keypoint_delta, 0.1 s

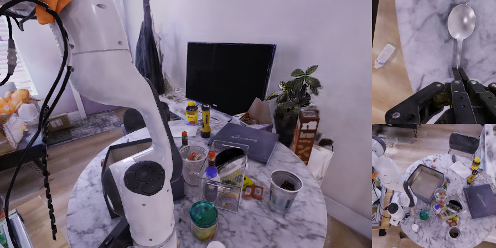R -86 555 236, -3 100 0, 41 1 91, 4. Camera 571, -2 45 89, 100 4 0

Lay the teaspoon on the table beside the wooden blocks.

R508500498509499501505499493
